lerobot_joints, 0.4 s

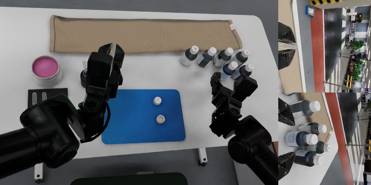R joints -4 -23 30 -91 -42 1 -56, 513 -303 80, 78 -45 -44, -51 -86 -1, 60. L joints -55 60 -95 -115 68 -16 44, 533 136 234, 92 -26 -30, -25 -96 7, 9. Camera 147 209 855, 36 -20 -91, -8 -98 18
{"right_j1.pos": -3.6, "right_j2.pos": -23.2, "right_j3.pos": 29.6, "right_j4.pos": -91.3, "right_j5.pos": -42.2, "right_j6.pos": 1.4, "right_j7.pos": -55.9, "right_grip.pos": 64, "left_j1.pos": -54.7, "left_j2.pos": 59.5, "left_j3.pos": -94.8, "left_j4.pos": -114.7, "left_j5.pos": 67.8, "left_j6.pos": -16.4, "left_j7.pos": 43.8, "left_grip.pos": 10}

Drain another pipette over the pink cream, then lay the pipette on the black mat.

{"right_j1.pos": -3.6, "right_j2.pos": -23.2, "right_j3.pos": 29.6, "right_j4.pos": -91.4, "right_j5.pos": -42.1, "right_j6.pos": 1.5, "right_j7.pos": -55.9, "right_grip.pos": 64, "left_j1.pos": -59.6, "left_j2.pos": 74.2, "left_j3.pos": -91.9, "left_j4.pos": -129.7, "left_j5.pos": 74.6, "left_j6.pos": -10.6, "left_j7.pos": 47.8, "left_grip.pos": 0}
